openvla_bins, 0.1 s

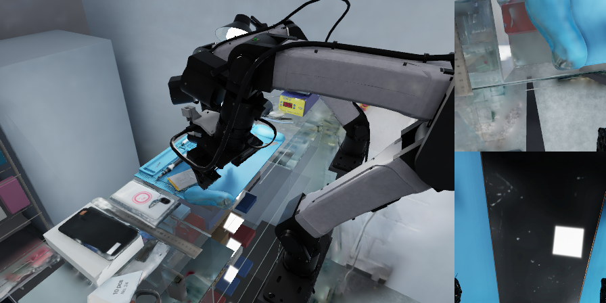R -25 -30 842, 16 81 57, -82 -21 53, 82. L -15 40 552, -22 67 71, 67 -42 61, 93. Camera 514, 0 -82 -57

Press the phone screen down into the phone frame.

125 125 124 127 125 131 254 128 128 128 128 128 128 255
